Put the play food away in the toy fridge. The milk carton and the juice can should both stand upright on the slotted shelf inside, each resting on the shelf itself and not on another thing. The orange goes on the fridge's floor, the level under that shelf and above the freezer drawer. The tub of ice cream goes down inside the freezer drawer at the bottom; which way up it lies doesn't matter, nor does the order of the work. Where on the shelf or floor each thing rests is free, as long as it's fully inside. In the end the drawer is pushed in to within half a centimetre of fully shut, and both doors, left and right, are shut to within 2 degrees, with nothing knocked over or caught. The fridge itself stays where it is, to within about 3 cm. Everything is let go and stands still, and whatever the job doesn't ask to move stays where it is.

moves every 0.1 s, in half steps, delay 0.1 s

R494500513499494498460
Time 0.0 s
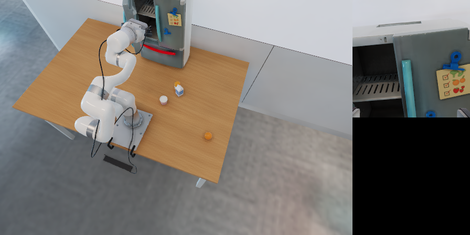C563 R459682485532535588592510462089e406707344

R491500525499488498460
R478502554499472496460
R468500577497458493460
R461506603493448494460
R456504618493442494466
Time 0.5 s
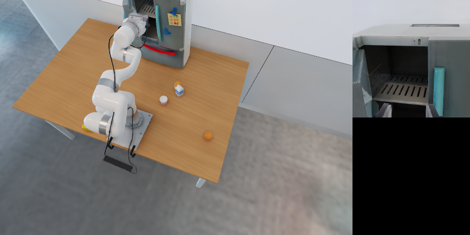C563 R451681501506535593600501493018e421697348

R460506606495464498483
R464504589497488503500
R445502552498508501500
R435504521497524499500
R404502507500520494500
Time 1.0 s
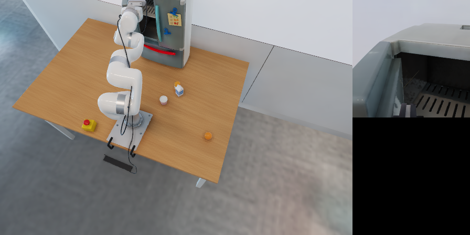C563 R439681519499537593600503499000e432684362

R385506508500514494500
R390504515498504494500
R398500525500498494500
R431500523
R455502516
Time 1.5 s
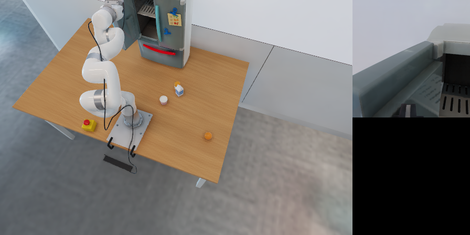C563 R415682523506538592600501493000e415682365

R480500508
R493498503
hold
hold
hold
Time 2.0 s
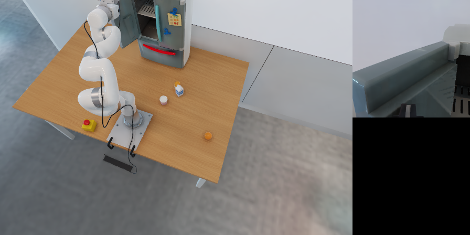C563 R413682524506538592600500493000e413682366

hold
R512502493500504500500
R522504485501506502500
R548518475504512509500
R572534470508518516500
R583570482515516533540
R583598498523510547540
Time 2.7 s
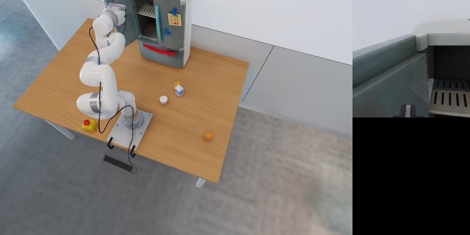C563 R425687519511530595597516484009e417684363

R585630503514504552540
R581638503507502555521
R574624501503502551508
R568612499498500544500
R564600499498500544500
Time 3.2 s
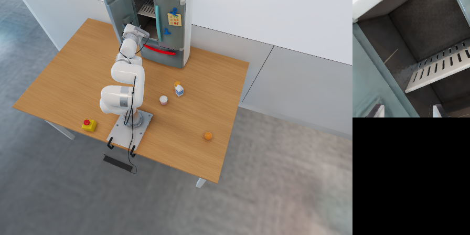C563 R442714520499521598581557489049e445683370

R565594496498502544500
R564596494497500542500
R564598492496498545500
R569612490495498553500
R574620491495496558500
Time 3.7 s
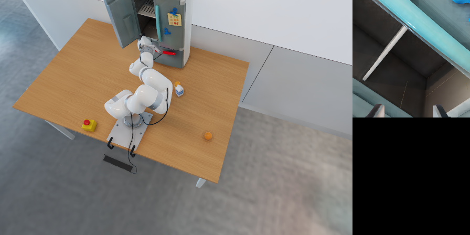C563 R455738519487520597555583491049e475701373

R577626489494494560500
R577624489494494562500
R567604491494496556500
R557588491496496545500
R541560495498498529500
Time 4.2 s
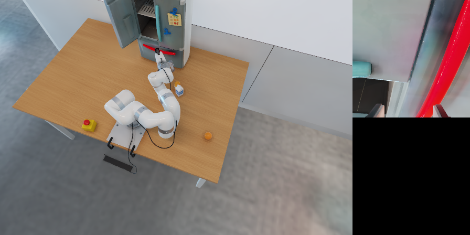C563 R470767516469516594513598487049e488738363

R531538497497502520500
R511516500499500509500
R506504500
hold
hold
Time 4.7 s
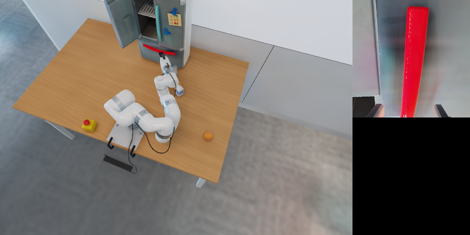C563 R474772516468514594504599486049e488747361

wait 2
R494502513
R491504527
R485506538
R486508546
R486508542
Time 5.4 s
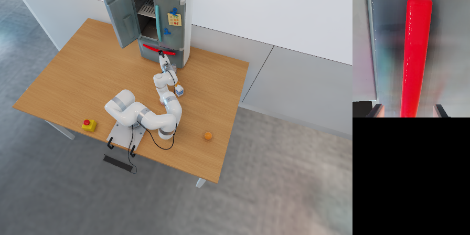C563 R471773524469514594504599487049e491748368

R489506532
R496504517498500501460
R498502505498500501460
R503500501500502500471
R500498500500500500488
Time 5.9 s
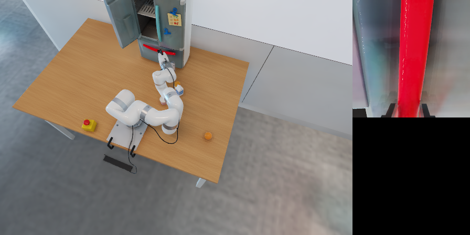C563 R470774528469515594504599486021e495748374

R500500500500500500487
R500500500500500500487
R496500491
R492500480
R483500457
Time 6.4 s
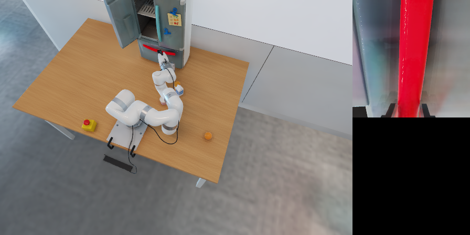C563 R469774526469514594504599486021e493748371

R475500441
R471500432
R470500430
R470500430
R472500429
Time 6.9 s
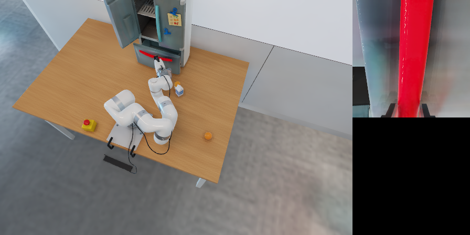C563 R463775508468515594504599486021e481746355

R473500431
R474500433
R481500452
R488500470
R495500487500500500525
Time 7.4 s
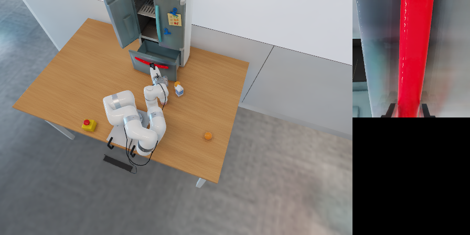C563 R457775494468515594504599486021e465743340

R499500496500500500525
R500500500500500500519
R500500500500500500505
hold
hold
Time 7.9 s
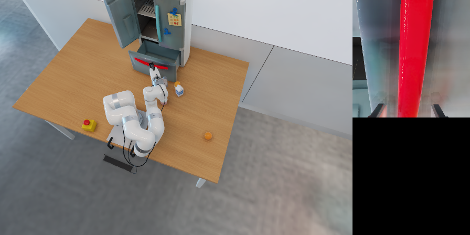C563 R457775494468515594504599486044e459742337

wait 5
R504498488
R508496477
R522496453495502498500
R531496432489502494500
R546504424473502485540
R550510425458500480540
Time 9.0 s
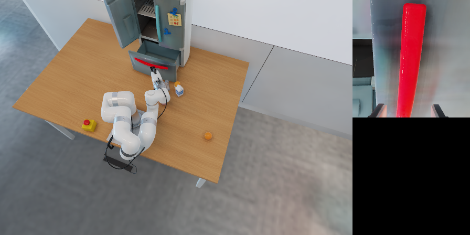C563 R462774480468524592507597476056e440733333

R551514422448500471533
R549516421442500467515
R537516423440500468505
R530514428440500468500
R521512434440500468500
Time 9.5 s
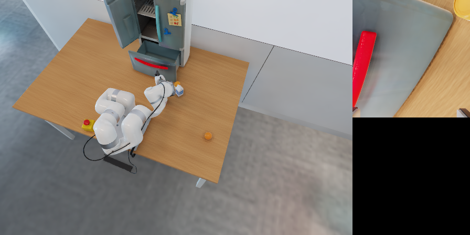C563 R472779459480573565527568432088e419712338

R516510438441498469500
R508510443441498469500
R504508445443500471500
R500516455451498474500
R500524466460498479500
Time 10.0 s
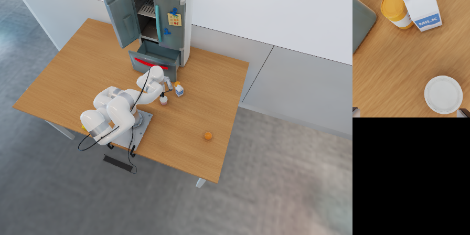C563 R474782444503598520537517409088e411699348

R499548477471498486500
R503566486479498491500
R495560487487500501500
R496542491494500502500
R500520496
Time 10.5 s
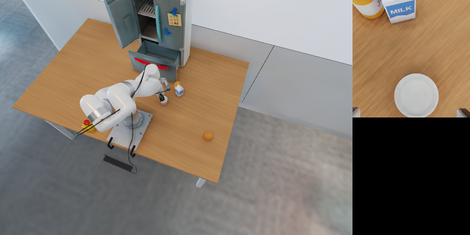C563 R475794441510599505538500408088e413688357

R496508495e508498499
Re506504493
hold
hold
hold
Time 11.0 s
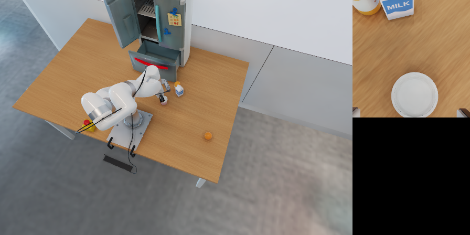C563 R474795440510599504538500408088e415686360

R505508502
R511518502
R516536496
R520548496
R512548493497502503495
R505544491495502504495
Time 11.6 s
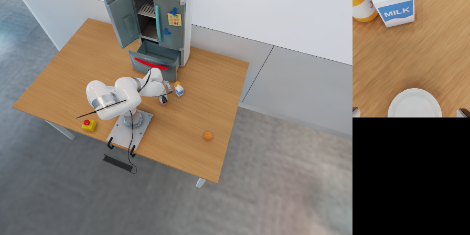C563 R479803442510599505538501408088e421679371

R502534495
R502528493
R500514496498500501460
R498506494498500501460
R499502498500500500460
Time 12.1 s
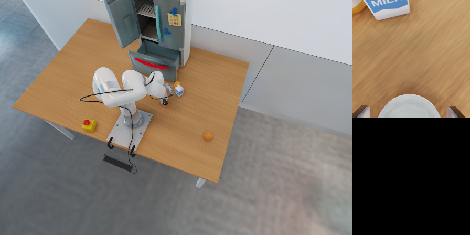C563 R479808441509599504538500408055e427674381

R499502498500500500460
R499502498500500500460
R497502499500502500460
hold
hold
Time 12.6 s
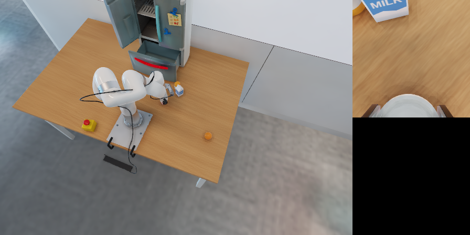C563 R480808441510599504537500407056e426675379

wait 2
R497488499
R497476499
R499444509
R499418513
R488396546505498496490
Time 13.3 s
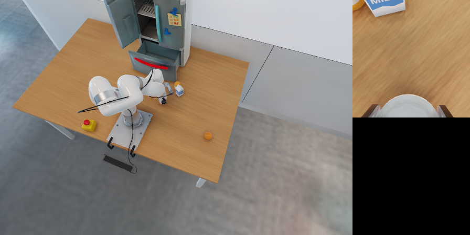C563 R477799440507600501537498407056e423679369

R472386567505498496490
R464390583506494493490
R456398590505496491490
R452406592502496495490
R454408595502496495490
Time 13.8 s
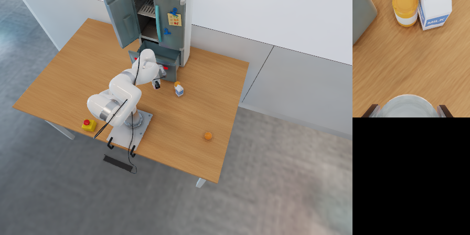C563 R465774459508600503537500407056e424685361

R455414599
R455418606
R459428610
R461434614500496496490
R466446621
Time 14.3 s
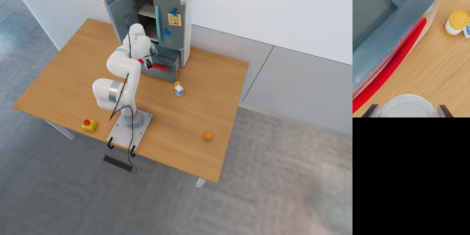C563 R454754486510599504538499408056e430675380

R471456629
R481474632501500497490
R488488634
R497506613
R505514595501500497490
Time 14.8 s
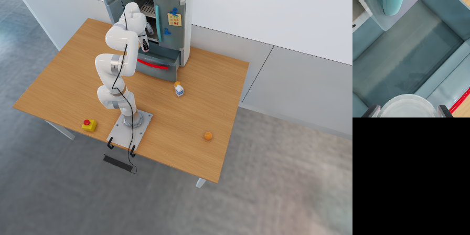C563 R449749518511599504539500408056e429671407

R508514564
R505512541
R504504520
R502500506
hold
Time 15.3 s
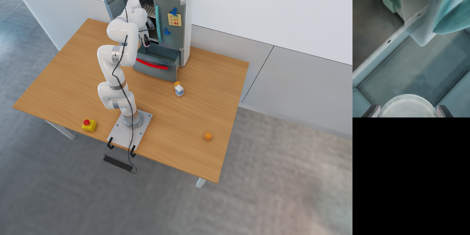C563 R449752528512599504539499408056e428672420

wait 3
R501508504
R501522504501500497490
R502552506
R501574508499500498490
R502590506499500496490
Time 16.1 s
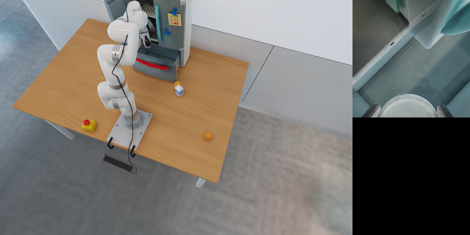C563 R450760530514599507539501408056e428673423

R502592506
R502594506499500496490
R505596507
R503588503
R505580502497500499490
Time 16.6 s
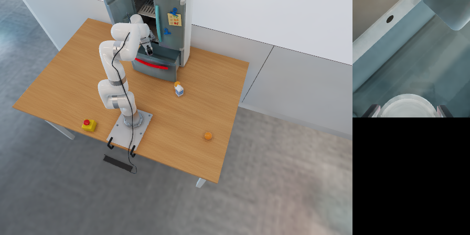C563 R451783533516598508539501408056e427676432

R504572505
R503572503
R502558499
R501544497
R500528500
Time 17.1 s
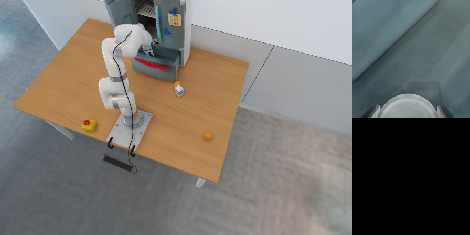C563 R452798534517598508539500408056e427680440

R499522498
R497512499500500500514
R497506499499500498510
R498502501500500500508
hold
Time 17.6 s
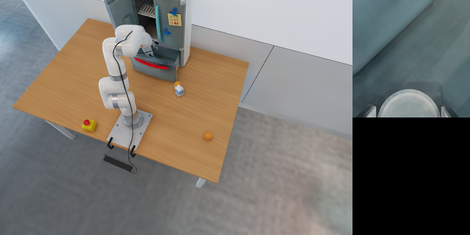C563 R452800534517598507539500408065e427681442

hold
hold
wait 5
R499486498
R497474497
R495442498
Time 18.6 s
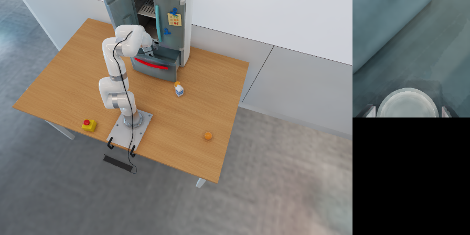C563 R452798534517598507539500408065e427680440

R495418493
R494398496
R495392493
R494380490501500504500
R492368486500500506500
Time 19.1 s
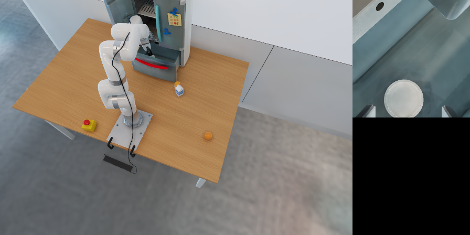C563 R450774530516599505539498408065e427674427

R485390474
R480418460504498500500
R466460423504496494460
R456482399507496491460
R446498384505492491460
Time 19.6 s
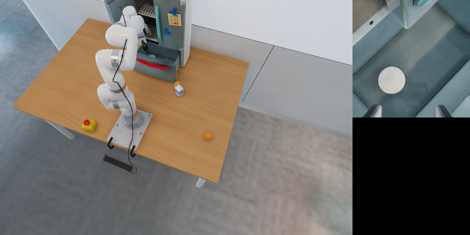C563 R443757515518598508540500408034e429671406

R449502380505492490466
R462524403505492490478
R475544430505492491492
R493572455502490493500
R505590479502488493500
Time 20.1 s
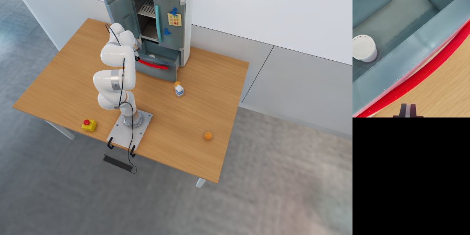C563 R435764495526595516547502412000e430673386

R516576502500494494500
R521552520498498494500
R527522554500500496500
R534508577500500496500
R539502590502502495500
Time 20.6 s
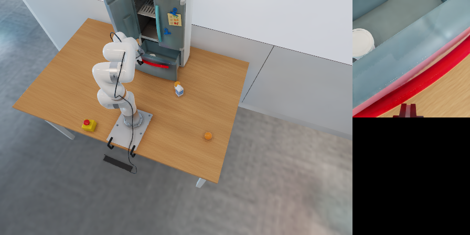C563 R441776505530594518551500414000e428671398

R539500590502502495500
R539500588502502495500
R538500586504502494500
R531500567
R523500549
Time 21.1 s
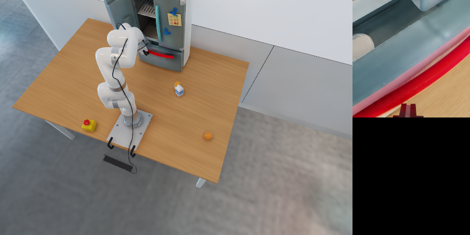C563 R450776526535592520550500414000e427671417

R518500534
R514500525
R509500512
R506500504
R505498502
